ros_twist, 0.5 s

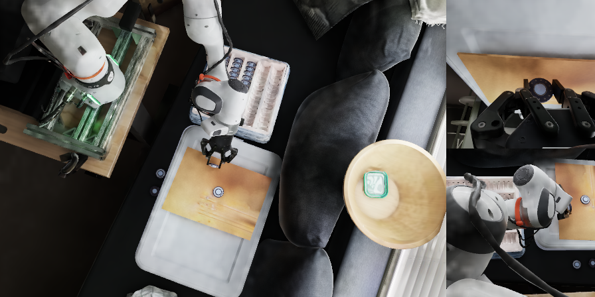R 439 -104 -145, -1 -64 -77, 100 5 -5, 41. Camera 553 -318 1200, -7 20 -98, 94 34 0

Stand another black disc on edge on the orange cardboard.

twist: {linear: {x: 0.003, y: -0.001, z: -0.023}, angular: {x: 0.00, y: 0.00, z: 0.00}}
gripper: {position: 0.002}
